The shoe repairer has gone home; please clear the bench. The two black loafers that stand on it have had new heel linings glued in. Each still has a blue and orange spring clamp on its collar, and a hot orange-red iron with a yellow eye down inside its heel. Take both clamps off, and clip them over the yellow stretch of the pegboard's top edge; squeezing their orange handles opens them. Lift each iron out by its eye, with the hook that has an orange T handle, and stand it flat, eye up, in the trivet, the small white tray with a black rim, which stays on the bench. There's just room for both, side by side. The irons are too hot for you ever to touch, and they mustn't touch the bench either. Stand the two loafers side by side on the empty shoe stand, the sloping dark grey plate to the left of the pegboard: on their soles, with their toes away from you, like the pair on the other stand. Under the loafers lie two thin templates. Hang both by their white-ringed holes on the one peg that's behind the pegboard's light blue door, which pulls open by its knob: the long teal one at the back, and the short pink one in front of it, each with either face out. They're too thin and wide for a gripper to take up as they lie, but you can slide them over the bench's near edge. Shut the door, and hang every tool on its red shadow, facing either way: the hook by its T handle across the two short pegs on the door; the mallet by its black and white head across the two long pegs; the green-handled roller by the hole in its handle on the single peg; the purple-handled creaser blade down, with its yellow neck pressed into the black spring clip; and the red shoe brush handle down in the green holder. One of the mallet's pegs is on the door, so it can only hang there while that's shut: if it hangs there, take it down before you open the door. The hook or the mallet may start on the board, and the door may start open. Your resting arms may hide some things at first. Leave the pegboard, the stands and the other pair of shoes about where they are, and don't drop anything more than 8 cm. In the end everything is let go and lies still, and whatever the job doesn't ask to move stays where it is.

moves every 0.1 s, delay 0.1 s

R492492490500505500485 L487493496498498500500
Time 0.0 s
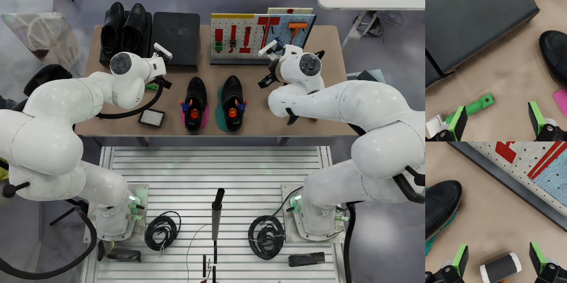C568 R557768436483586548579483559081e602657312 L442773436518588544585509448081e397658315

R485483481499509501485 L475486492496496500500
R481477473499511500488 L467479489496496500500
R491485483500507500500 L480486492498498500500
R490490485500507499500 L482490492497498500500
R487489482500510500500 L477488492496496500500
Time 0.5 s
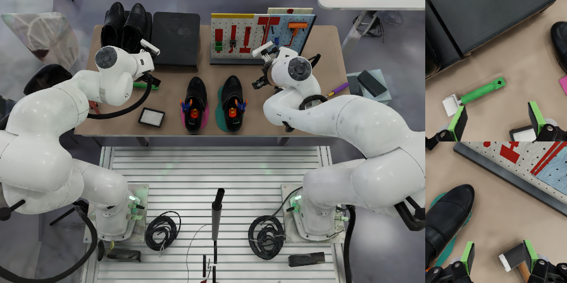C568 R550761427489586549587485547066e600659299 L431766432515590540588506453081e392659305

R480481474500511500500 L468480490496495500500
R489486482500508500500 L479486492498498501500
R489492485500508500500 L482490493497498501500
R484492482500510501500 L477488493496496501500
R477487473501512500500 L467480490496495501500
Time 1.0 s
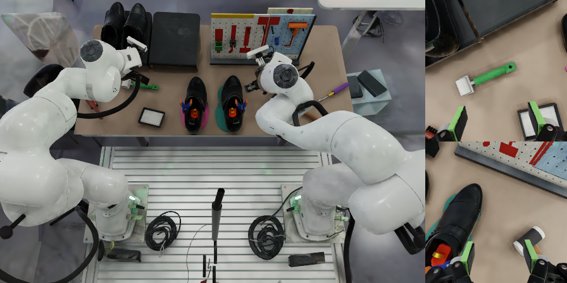C568 R541754417497586551594486531066e597662288 L418759428512593536592503460081e390661297

R488490481500508500500 L479485492498498500500
R488495483500508500500 L482489492497498500500
R485496481500511501500 L477488493496496500500
R477493472501512500500 L468481490496495501500
R487493481501508500500 L479486492498498501500
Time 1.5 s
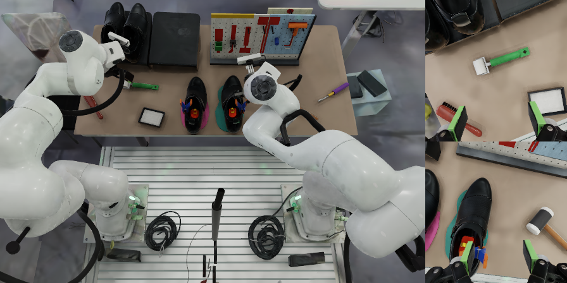C568 R532750404506586551598486513066e595667278 L404751423509595531594502467081e390663289

R489497485501508501500 L482490492497498501500
R484499482501511501500 L477487493496496501500
R477498473501512500500 L467480491496495501500
R486497482501508500500 L479486493498498500500
R497499496 L481489493498498500500
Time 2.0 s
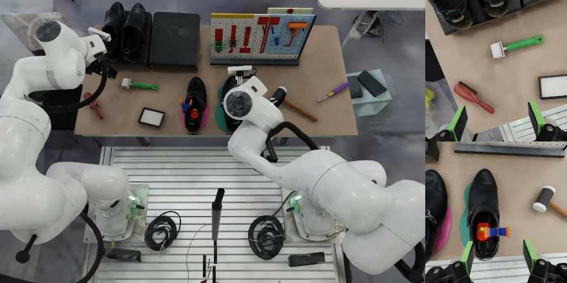C568 R524749394513585551599487497066e593671272 L393744419507596526596501472081e390665284

R502500503 L476488492496496501500
L469482490496495501500
L480486493497497501500
L486491495498499501500
L487492495498498501500
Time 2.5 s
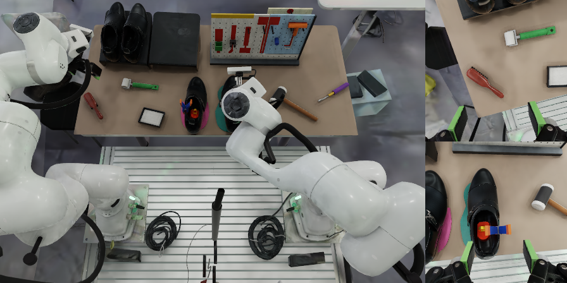C568 R525749395513585551599487496066e592671272 L383738416505597522597500477081e391666283

L484491495498498500500
L487493496498498500500
L491495497
L492495498
L493496498499499501500
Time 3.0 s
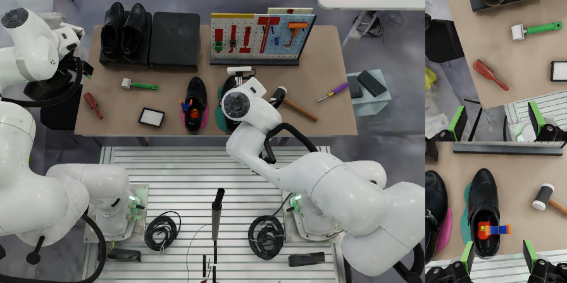C568 R525749395513585551599487496066e592671272 L377734414504598520598500481081e392666283

L493496498
L494496498
L494496498499499500500
L495498498
L497499500
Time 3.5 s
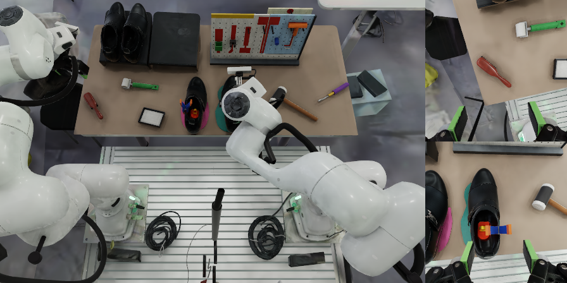C568 R525749395513585551599487496066e592671272 L374733412503598518598500483081e392666283

hold
hold
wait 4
R501508504
R502516509
R503519512501500500500
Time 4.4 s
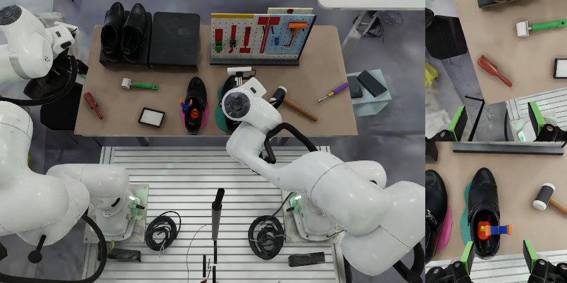C568 R525752396512585551599488497066e591671273 L373733413503598518598500482081e392666283

R503514511
R502510507502500500500
R501506504
R501506504
R501505504
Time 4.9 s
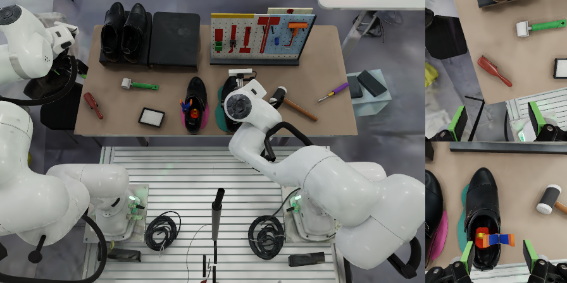C568 R526758399512585552599488497066e588669276 L373733413503598518598500482081e392666283

R501506505
R501506506
R501506505
R501506505501500500500
R501503503
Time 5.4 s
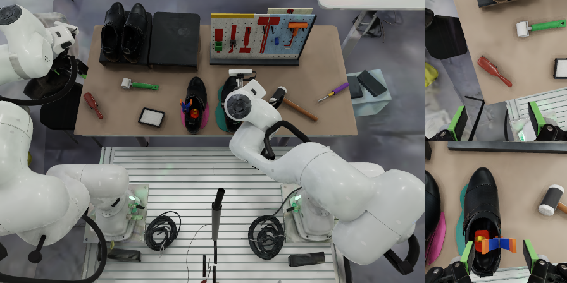C568 R526761401512585552599488497066e587668278 L373733413503598518598500482081e392666283

hold
hold
hold
R500500501501500500460
R500500500501500500460
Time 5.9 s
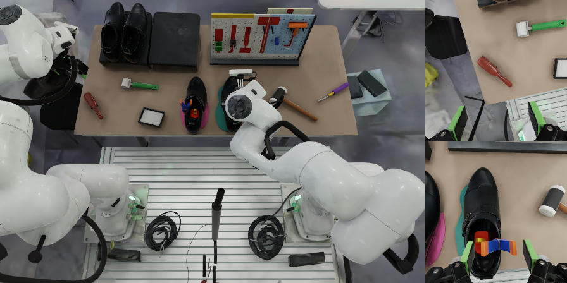C568 R526761401511584553599489497064e587668278 L373733413503598518598500482081e392666283

R500500500500500500460
R501499500500500499460
R501499501500500500460
R500499500500500500462
R500500500500500500471
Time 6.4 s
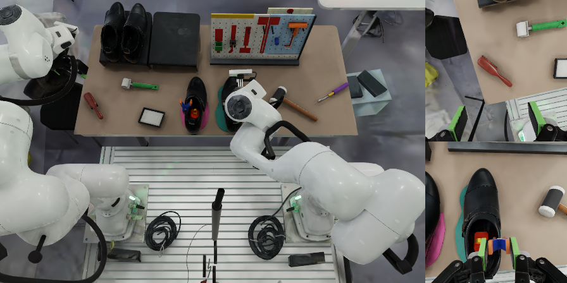C568 R527761401512584553599488497021e586668278 L373733413503598518598500482081e392666283

R500500500500500500479
R500500500500500500480
R500500500500500500480
R498486499500500500480
R497471499
R496461501499498500490
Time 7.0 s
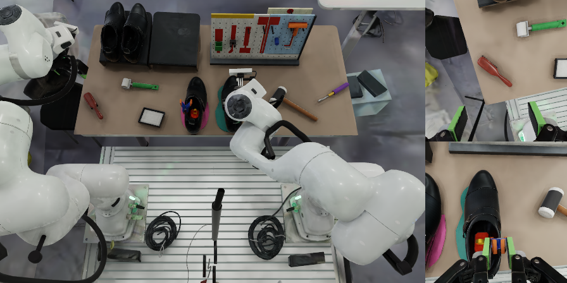C568 R526755402511584554599489497020e588668278 L373733413503598518598500482081e392666283

R496462504498496500490
R497462518496490500490
R496459528494484499490
R496459534493482500490
R496460534493482500490
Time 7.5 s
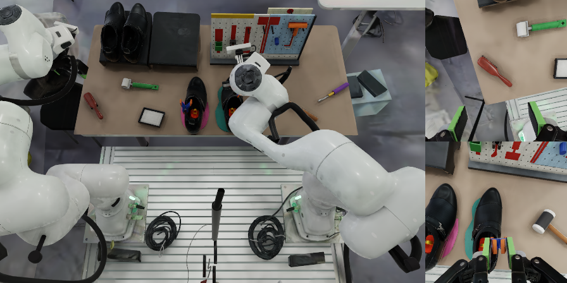C568 R524734412501587550598488518020e593665283 L373733413503598518598500482081e392666283

R496460531494481499490
R496461531493481499490
R495464533494482500490
R495466534494482500490
R495471533495481501490
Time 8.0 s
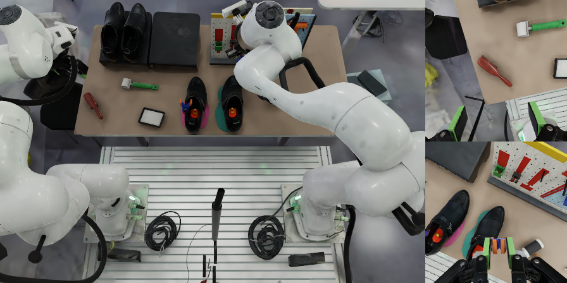C568 R522714429487591540585490551020e596658303 L373733413503598518598500482081e392666283

R496474534495481501490
R496480534497482502490
R495483532497482502490
R497491520498489501490
R498492522498488501490
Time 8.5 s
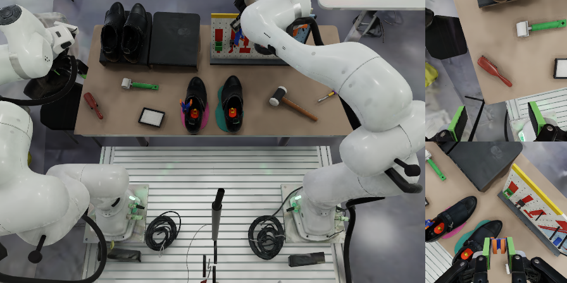C568 R520703444474592529566495575020e595657321 L373733413503598518598500482081e392666283

R496491527499483502490
R498494523498489502490
R499497525498489502490
R495496524500484502490
R497495535499482504490
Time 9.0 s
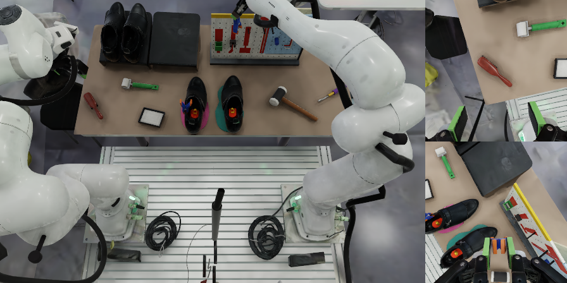C568 R517699455464591521544497590020e593660335 L373733413503598518598500482081e392666283

R499499539499482504490
R497499521499489503490
R498498516499491502490
R498500517500489502490
R498503524500489503490
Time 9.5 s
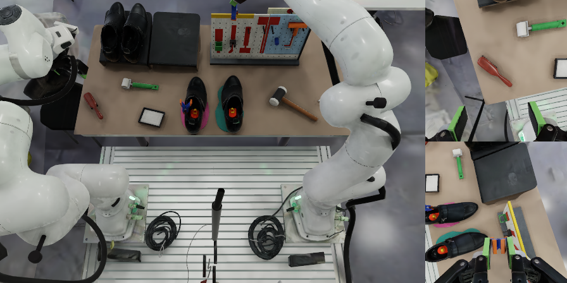C568 R516698468455589510521499598020e591665352 L373733413503598518598500482081e392666283

R500504517499494502490
R499499509500495501490
R499498507500494501490
R500503512499495501490
R500505512499496501490
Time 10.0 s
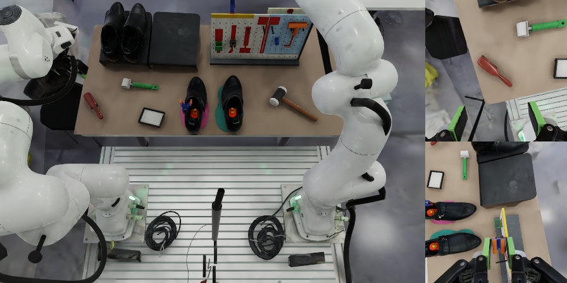C568 R516699474452587505510500600020e589672362 L373733413503598518598500482081e392666283

R499502509500496501490
R500501507500496500490
R500502509499496500490
R500503509499496500490
R500503506
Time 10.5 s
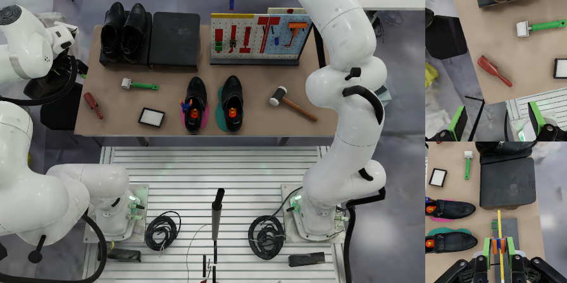C568 R515699478450587501502500600020e588677370 L373733413503598518598500482081e392666283

R500503502
R500502500
R501503501
R502503501
R502503501
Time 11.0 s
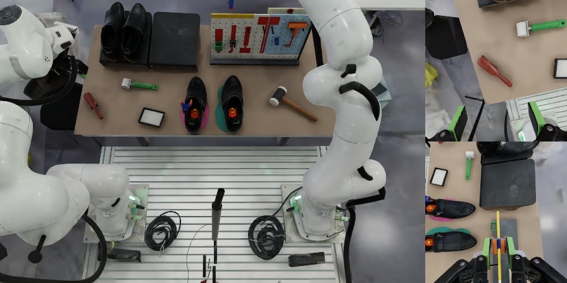C568 R515699478450587501501500600020e587680372 L373733413503598518598500482081e392666283

R501503501
R500502501
hold
hold
hold
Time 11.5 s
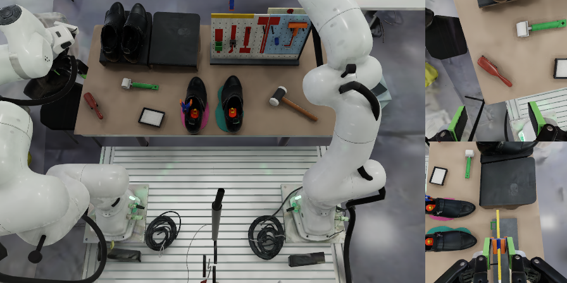C568 R515699479450587501501500600020e588679372 L373733413503598518598500482081e392666283

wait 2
R500510500
R500519499
R500517498
R501512497
R501510498
R501514499
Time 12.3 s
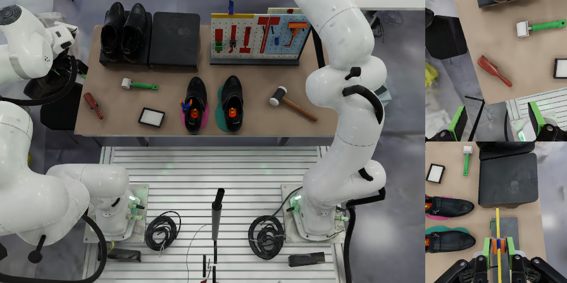C568 R515707478451587501502500600020e589677369 L373733413503598518598500482081e392666283

R500508499
R501504498
R501504498
R500508499
R500508499
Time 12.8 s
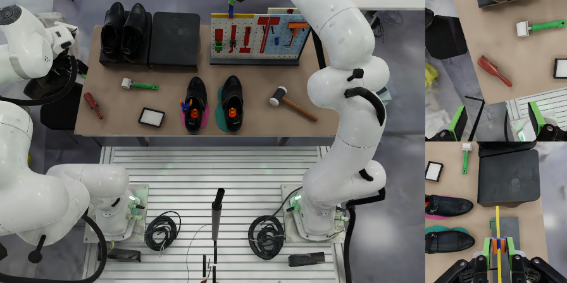C568 R515711479451587501502500600020e589676368 L373733413503598518598500482081e392666283

R501507499
R501505499
R501502499
hold
R500499498
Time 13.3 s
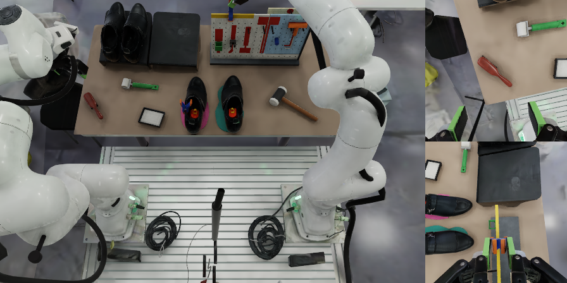C568 R515713479451587501502500600020e589675367 L373733413503598518598500482081e392666283

hold
hold
hold
hold
hold
